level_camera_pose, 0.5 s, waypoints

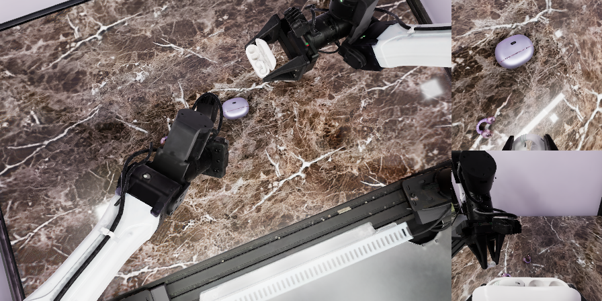R 66 577 276, -90 3 -44, -44 3 90, 69. L -12 665 136, 40 81 42, 91 -32 -25, 26. Camera 766, 0 98 18, 100 0 0
R516644319410503456456503590069 L497666284540581542591468475026

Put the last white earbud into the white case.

R517644320411503455455503589064 L498649298564549559575472440023
